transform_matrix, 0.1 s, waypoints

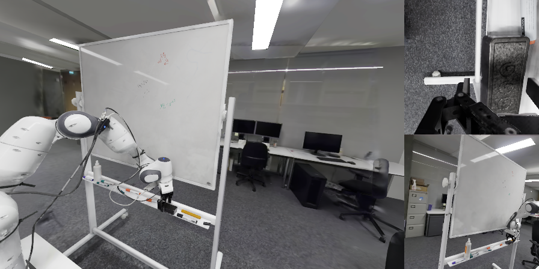R 548 -256 29, 9 -1 -100, 100 2 9, 74. Camera -76 -698 669, 92 34 -19, 36 -93 8
matrix: -0.018 0.995 0.093 0.548 1.000 0.020 -0.011 -0.256 -0.013 0.093 -0.996 0.029; gripper: 0.074

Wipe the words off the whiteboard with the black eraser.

matrix: -0.017 0.992 0.124 0.555 1.000 0.018 -0.006 -0.260 -0.008 0.124 -0.992 0.020
